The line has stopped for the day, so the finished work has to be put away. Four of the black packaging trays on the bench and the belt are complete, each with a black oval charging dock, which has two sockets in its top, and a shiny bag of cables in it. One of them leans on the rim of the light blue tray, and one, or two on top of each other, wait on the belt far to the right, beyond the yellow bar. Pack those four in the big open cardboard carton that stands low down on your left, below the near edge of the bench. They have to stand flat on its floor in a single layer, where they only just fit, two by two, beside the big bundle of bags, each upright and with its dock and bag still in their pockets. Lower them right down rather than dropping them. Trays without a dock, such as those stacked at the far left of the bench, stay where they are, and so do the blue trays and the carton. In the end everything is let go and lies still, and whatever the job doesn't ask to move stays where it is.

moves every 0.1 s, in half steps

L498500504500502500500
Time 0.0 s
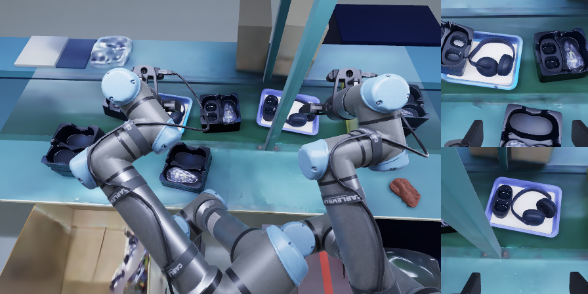C562 R576655364501586551600501497087 L444658371503588548600500494088

L495500518496510502500
L490502539494520506500
L486504565489530509500
L485512587487540513500
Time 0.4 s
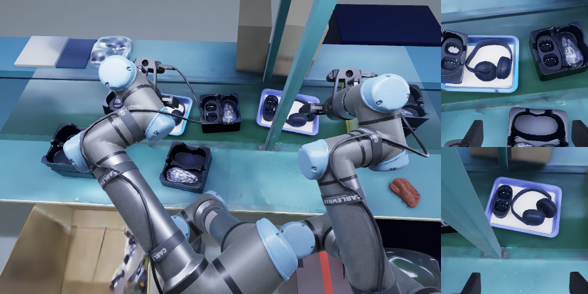C562 R576655364501586551600501497087 L443658379506590544598503481088

L490522612483548515500
L496540632483556517500
L509558651483562517500
L525580664481566519500
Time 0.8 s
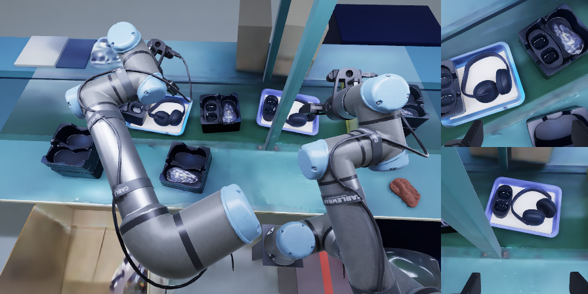C562 R576655364501586551600501497087 L443666403510595531584508447088

L544602671481568519500
L562624672481570519500
L581642663481570517500
L596654652481568517500
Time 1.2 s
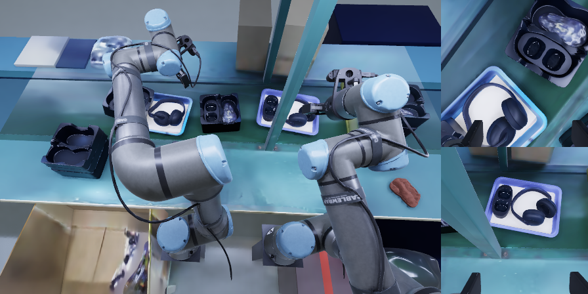C562 R576655364501586551600501497087 L455689433508599514553508415088

L605660632483564517500
L606658610485560515500
L603648588487552513500
L590628565489544509500
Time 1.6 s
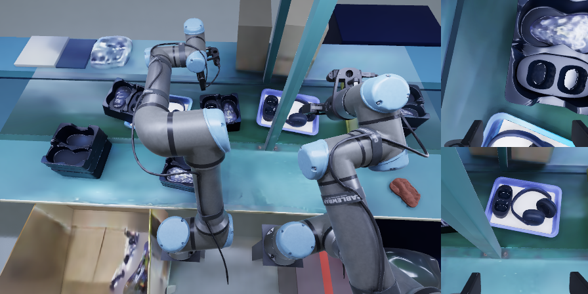C562 R576655364501586551600501497087 L473717452502600503518502402088

L571600546494532508500
L543564526496520504500
L519528513498508502500
L504506504
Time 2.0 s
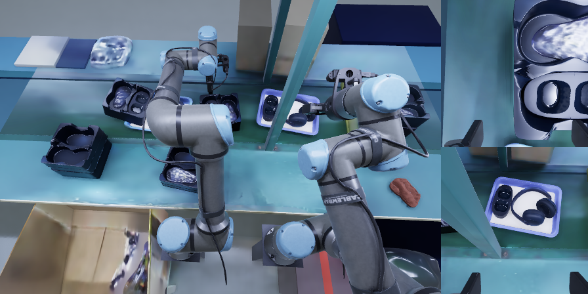C562 R576655364501586551600501497087 L481728457500600500507500400088

hold
hold
hold
L502546508
L503628516
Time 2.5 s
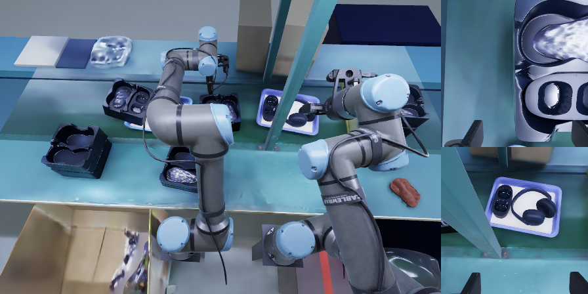C562 R576655364501586551600501497087 L481732458500600500506500400088

L505662516
L504608506
L502532500
hold
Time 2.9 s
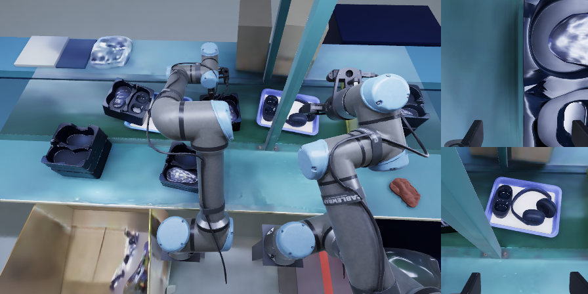C562 R576655364501586551600501497087 L482749459500600500506500400088

hold
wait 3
L500500500500502500460
L500500500500502500460
L500500500500502500460
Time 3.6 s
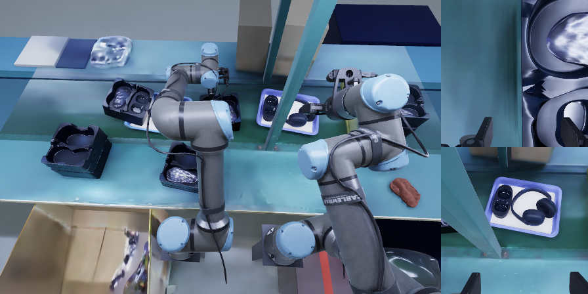C562 R576655364501586551600501497087 L482749459500600500506500400064

L500500500500500500460
L500500500500500500460
L500500500500500500460
L500500500500500500470
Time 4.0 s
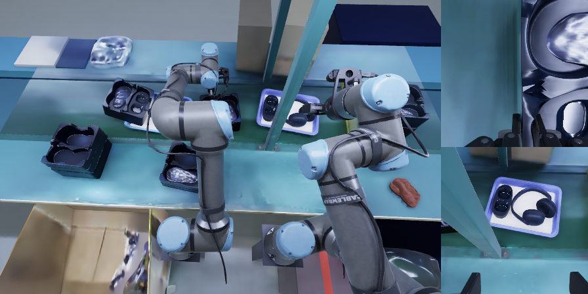C562 R576655364501586551600501497087 L482749459500600500506500400014

L500500500500500500485
L500500500500500500488
L500500500500500500488
L500500500500500500488
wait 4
L500484500
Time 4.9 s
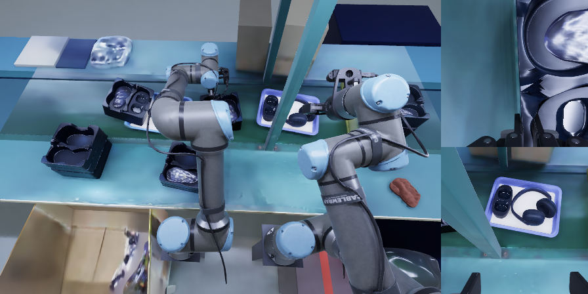C562 R576655364501586551600501497087 L482749459500600500506500400012

L500468500
L500442502
L500428504
L500412504
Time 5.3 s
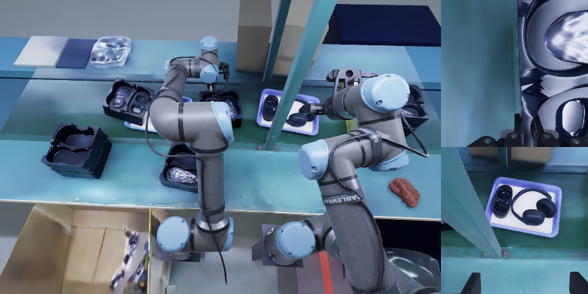C562 R576655364501586551600501497087 L482739459500600499506499400012

L500408502
L500408502502494500490
L500416502502490500490
L500428502502488500490
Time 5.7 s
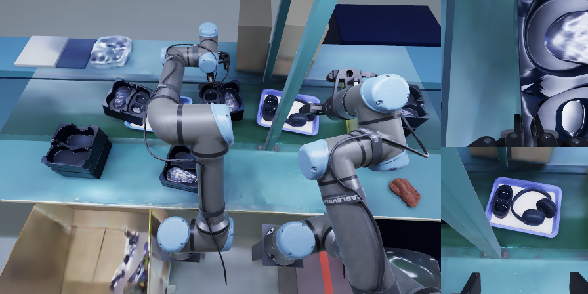C562 R576655364501586551600501497087 L482724459500600500510500400012

L500436502500490500490
L500462502500494500490
L500480504
hold
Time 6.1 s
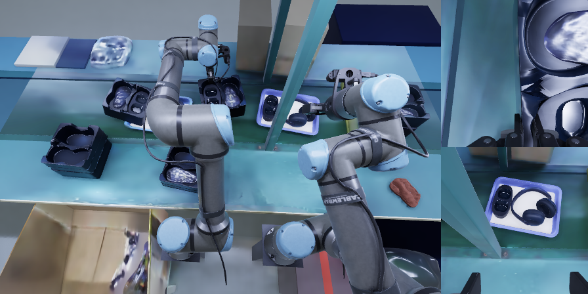C562 R576655364501586551600501497087 L482718459500600500513500401012

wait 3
L490496499500498500490
L464490496500492500490
L422478490500482500490
L377468481500470500490
L340456469500460500490
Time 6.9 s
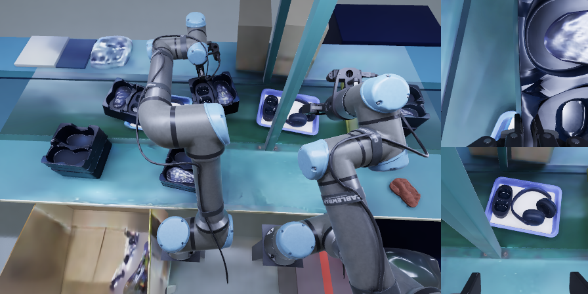C562 R576655364501586551600501497087 L466713457500600500525500403012

L308448451500452500490
L284440430500444500490
L265436404500438500490
L257434378500430498490
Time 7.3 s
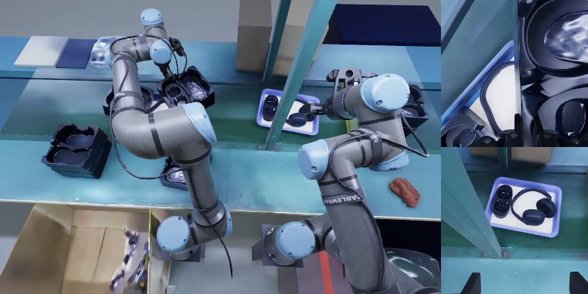C562 R576655364501586551600501497087 L427702444500600500558500418012

L256432350500426498490
L264432322500420498490
L275434297498416498490
L297438274498412498490
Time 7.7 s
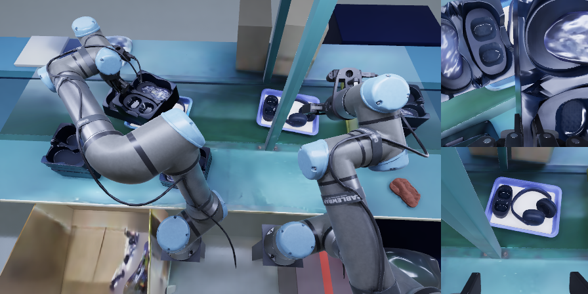C562 R576655364501586551600501497087 L384690411501600500590499457012

L324442258500410498490
L356446243500410500490
L389454237500408498490
L421462239500408498490
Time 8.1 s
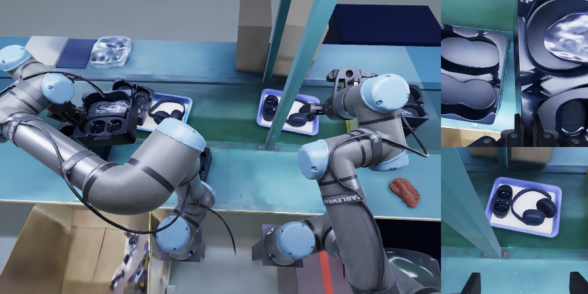C562 R576655364501586551600501497087 L359680365501600501599498513012

L450470247500408498490
L480476260500412500490
L507482278500414498490
L526488297502418498490
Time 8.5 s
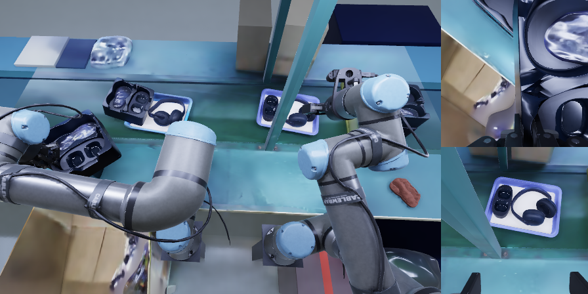C562 R576655364501586551600501497087 L355675322501600502577498563012

L540494320502420498490
L551500345500426500490
L556504369500432498490
L556508389500438498490
